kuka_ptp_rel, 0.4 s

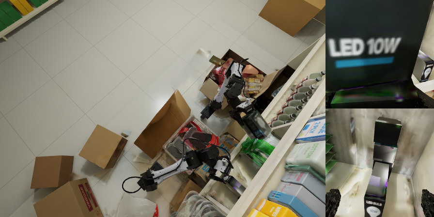R joints 67 90 90 -22 58 13, 293 -43 706, 97 11 -21, 14 -98 12, 93. L joints -72 42 72 -42 -54 -10, 187 244 760, 95 -29 -13, -30 -96 0, 60. Camera -10 -227 1640, -21 22 -95, 73 69 0

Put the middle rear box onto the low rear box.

R: PTP_REL {A1 2.71, A2 -23.48, A3 -18.19, A4 -2.25, A5 -8.13, A6 -3.83}
R: GRIP(94.0)
L: PTP_REL {A1 -4.45, A2 5.42, A3 -1.00, A4 4.26, A5 -5.97, A6 -2.62}
L: GRIP(54.9)
